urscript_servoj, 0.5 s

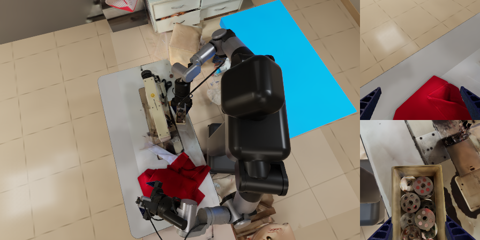R joints -21 -61 32 -117 101 -65 40, 273 -138 75, -1 57 -82, 100 0 -1, 61. L joints -2 30 24 -125 47 74 102, 437 330 202, 78 -20 -59, -26 -97 -2, 103. Camera 260 203 1123, 2 -27 -96, -100 -5 0
servoj([-0.3697, -1.0586, 0.5512, -2.0475, 1.7674, -1.1424, 0.6928]) # right
rq_move(103) # right
servoj([-0.0425, 0.5227, 0.4183, -2.1901, 0.8249, 1.2875, 1.7856]) # left
rq_move(0) # left

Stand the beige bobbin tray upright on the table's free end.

servoj([-0.2835, -1.1406, 0.4666, -2.0670, 1.7149, -1.0912, 0.7057]) # right
rq_move(204) # right
